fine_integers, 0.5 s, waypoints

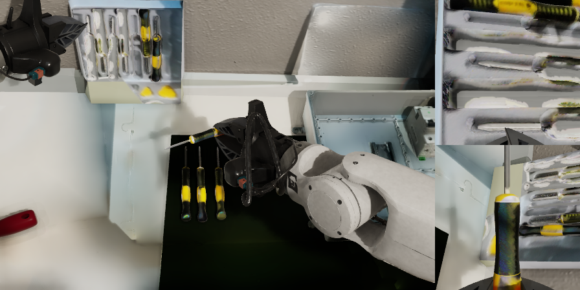R 465 -109 157, 66 56 -50, 53 13 84, 13. L 644 116 188, 66 -67 -33, -36 10 -93, 0. Camera -5 -7 922, 50 -10 -86, -5 -99 9
46507,-10947,15654,13169,21093,13681,1346,64357,11604,18769,-10746,20492,-15797,0

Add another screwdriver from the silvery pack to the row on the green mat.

42727,-14937,11608,26185,13272,13381,0,64358,11611,18767,-10741,20507,-15787,20
